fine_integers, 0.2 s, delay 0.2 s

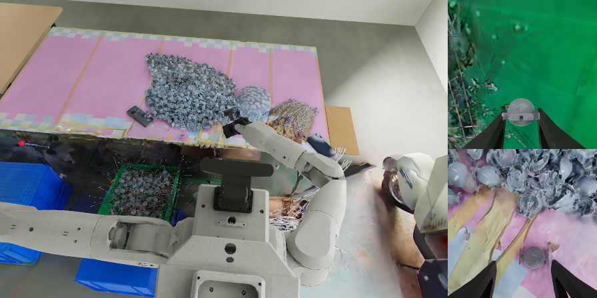R 711 37 23, 44 32 -84, 52 -85 -5, 54. L 125 479 -166, 5 -26 -96, -98 -17 0, 31. Camera -165 14 1214, 54 3 -84, 9 -100 2
71089,3685,2347,-27335,-7546,-7849,5389,12466,47932,-16587,22618,-18969,3110,3068

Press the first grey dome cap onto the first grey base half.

72593,3471,4139,-27292,-7290,-8291,5502,12357,47921,-17853,22663,-19006,2927,0
